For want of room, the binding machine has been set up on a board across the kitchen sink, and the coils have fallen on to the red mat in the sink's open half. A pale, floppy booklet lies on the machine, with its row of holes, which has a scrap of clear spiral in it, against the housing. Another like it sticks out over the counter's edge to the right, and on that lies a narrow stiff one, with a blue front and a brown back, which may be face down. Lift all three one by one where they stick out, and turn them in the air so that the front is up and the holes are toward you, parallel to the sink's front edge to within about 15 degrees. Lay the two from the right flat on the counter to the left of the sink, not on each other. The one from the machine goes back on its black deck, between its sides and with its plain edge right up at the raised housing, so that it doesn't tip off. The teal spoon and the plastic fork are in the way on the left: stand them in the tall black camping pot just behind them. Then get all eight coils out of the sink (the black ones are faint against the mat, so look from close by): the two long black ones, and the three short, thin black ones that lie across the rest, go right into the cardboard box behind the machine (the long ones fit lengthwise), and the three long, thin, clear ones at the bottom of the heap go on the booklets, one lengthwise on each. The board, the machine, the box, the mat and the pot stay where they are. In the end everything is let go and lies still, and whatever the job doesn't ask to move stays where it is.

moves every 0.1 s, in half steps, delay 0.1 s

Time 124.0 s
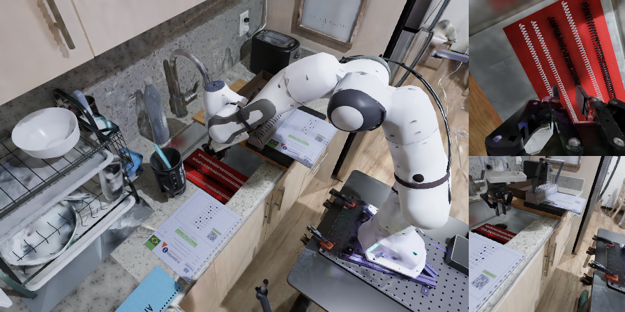C550 R483732440501600499415501447028e571606388

R501618460503436500500
R505586476503452500500
R508560488503464500500
R507528496503476500500
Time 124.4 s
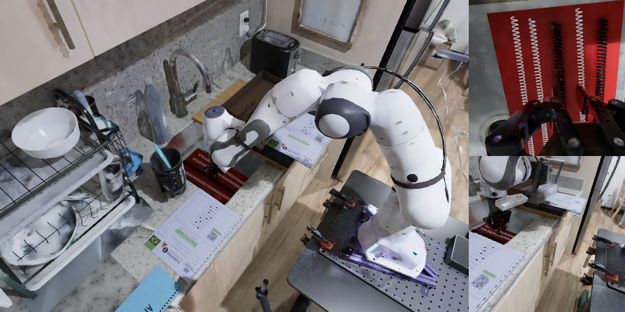C550 R481751433500600499434499425028e566614390

R508508500503484500500
R507498502504490499500
R507496502504492499500
R508496500504494499500
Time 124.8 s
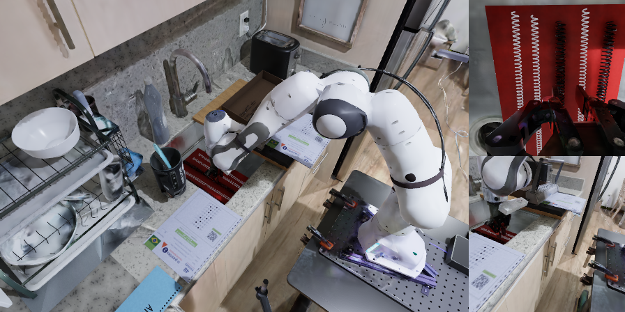C550 R481754433499600498438498421028e565616391

R508496500504494499500
R508496500
R510496499
R509496497
